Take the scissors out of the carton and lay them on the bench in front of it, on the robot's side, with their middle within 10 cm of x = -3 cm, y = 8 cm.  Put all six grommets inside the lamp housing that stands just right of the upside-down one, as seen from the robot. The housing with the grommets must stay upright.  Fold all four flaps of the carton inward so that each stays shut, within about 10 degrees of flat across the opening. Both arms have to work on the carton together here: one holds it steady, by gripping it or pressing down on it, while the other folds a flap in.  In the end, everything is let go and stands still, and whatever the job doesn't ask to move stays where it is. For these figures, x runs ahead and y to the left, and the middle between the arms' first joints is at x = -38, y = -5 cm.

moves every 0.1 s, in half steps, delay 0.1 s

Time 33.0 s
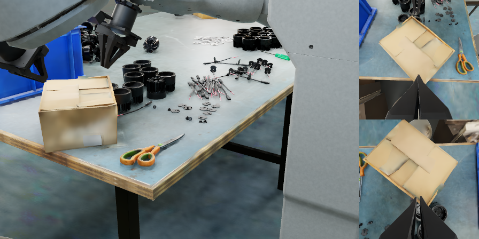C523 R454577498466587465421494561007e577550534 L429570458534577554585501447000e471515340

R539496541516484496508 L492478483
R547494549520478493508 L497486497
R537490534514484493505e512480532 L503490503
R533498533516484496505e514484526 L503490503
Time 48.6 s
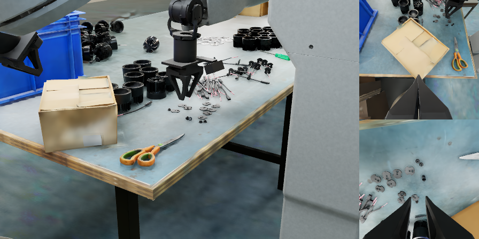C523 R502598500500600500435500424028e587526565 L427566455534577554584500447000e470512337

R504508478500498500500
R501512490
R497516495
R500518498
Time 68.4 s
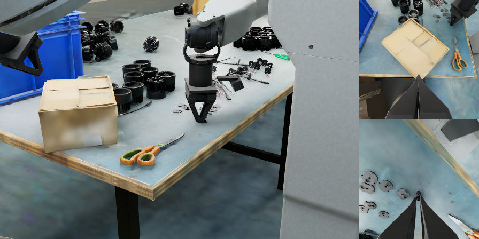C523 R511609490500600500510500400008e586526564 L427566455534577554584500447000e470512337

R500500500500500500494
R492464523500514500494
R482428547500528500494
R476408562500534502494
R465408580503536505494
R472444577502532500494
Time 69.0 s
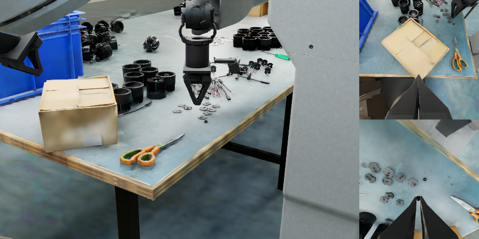C523 R506594499500600499488499401008e588521568 L427566455534577554584500447000e470512337

R475474574502528500494
R481490567502524500494
R482496563500522498494
R477498573500524498494
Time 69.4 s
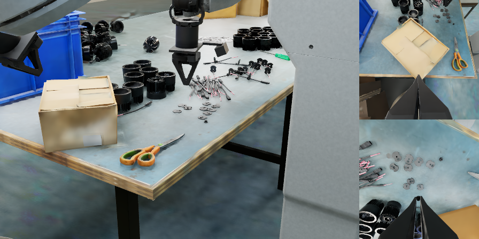C523 R503591512500600500472500404008e590515572 L427566455534577554584500447000e470512337

R474498576500524500494
R472496577502524500494
R474498576500524500494
R473498574500524500494
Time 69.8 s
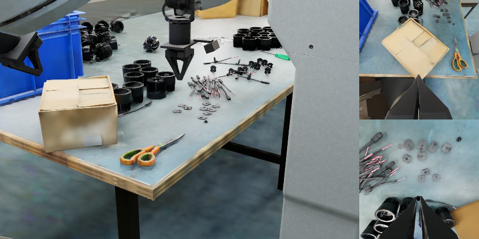C523 R497592526501600500457500410008e592514573 L427566455534577554584500447000e470512337

R475498574500524500494
R473498574502524500494
R473498572500524500494
R476496568500524500494
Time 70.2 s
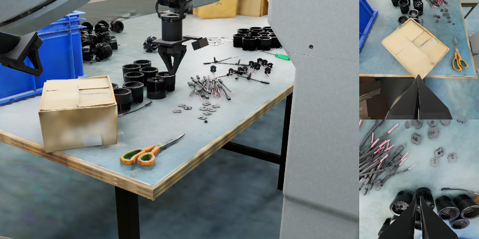C523 R493592538501600501444501417008e592512574 L427566455534577554584500447000e470512337

R478496561500520500494
R481496549500516500494
R484498539500514500494
R486496531500512502494
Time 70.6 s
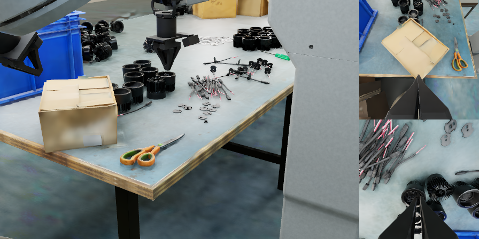C523 R489592550501600501434502425008e591511574 L427566455534577554584500447000e470512337

R491496520500506502494
R493502511
R496506509
R495510511
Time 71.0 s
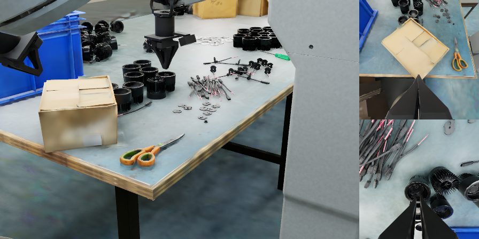C523 R488592554500600501430501428008e591511574 L427566455534577554584500447000e470512337

R496510509
R496508509
R495508503
R498508501
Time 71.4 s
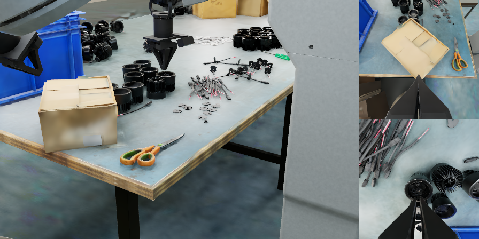C523 R486594556500600501430500429008e590511574 L427566455534577554584500447000e470512337

R498504500
hold
hold
hold
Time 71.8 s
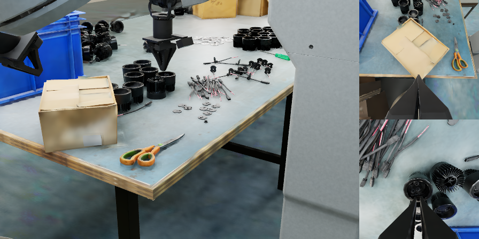C523 R486594556500600501430500429008e590512574 L427566455534577554584500447000e470512337

R500500500500500500514
R500500500500500500514
R500500500500500500511
hold
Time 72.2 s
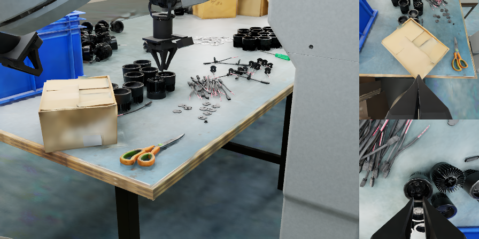C523 R486594556500600501430500429018e590512574 L427566455534577554584500447000e470512337

hold
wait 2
R504486491500500500510
R509472482500500500510
R519478457500504500506
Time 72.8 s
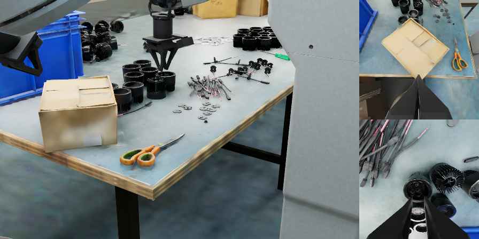C523 R486593553500600501431500427028e590512574 L427566455534577554584500447000e470512337

R527492441498508500500
R533500436498508500500
R524504456
R526506455500506498500
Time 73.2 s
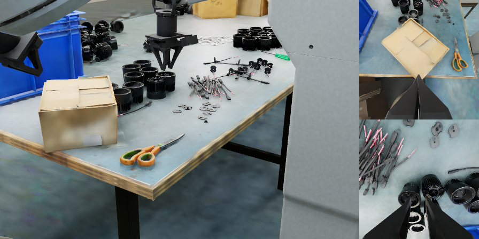C523 R489591543499600500428499430028e592512574 L427566455534577554584500447000e470512337

R528502447500510498500
R532502430498508500500
R522502454
R524504456500504500500e513520491
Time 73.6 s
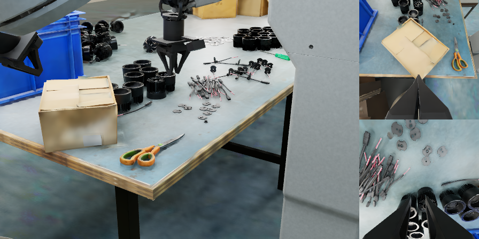C523 R494591533499600500425499434028e594515573 L427566455534577554584500447000e470512337

R528502447500508500500e513524489
R535504426498508500500
R525504451
R522504454500504500500
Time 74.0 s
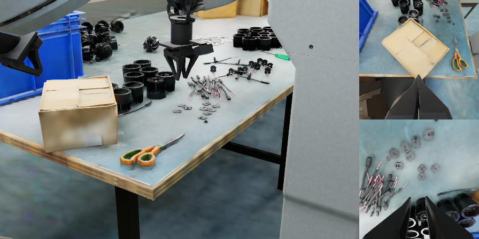C523 R500592523500600500422500438028e596518571 L427566455534577554584500447000e470512337

R525502444500508500500
R530500431500508500500
R521500450
R521506452498504500500
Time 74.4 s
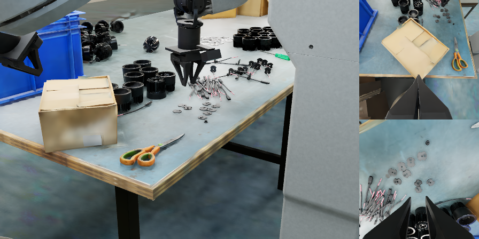C523 R504592513499600500419500441028e596521569 L427566455534577554584500447000e470512337

R525512444500508500500
R531516434500508500500
R522510448
R520514455499504498500
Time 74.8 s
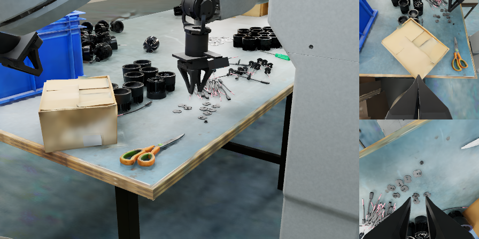C523 R510595500500600499417499444028e596526566 L427566455534577554584500447000e470512337

R521518460500506498500
R519518457500506500500e490512489
R517514459e490508491
R513510466500502500500
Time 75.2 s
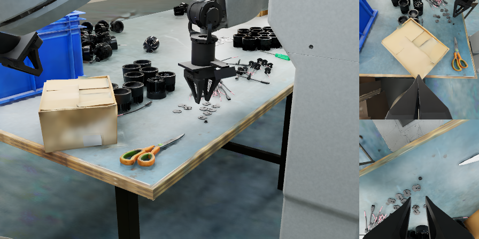C523 R513599495501600501415501448028e595528564 L427566455534577554584500447000e470512337

R503502482
R500508494
R502514500
R502516500
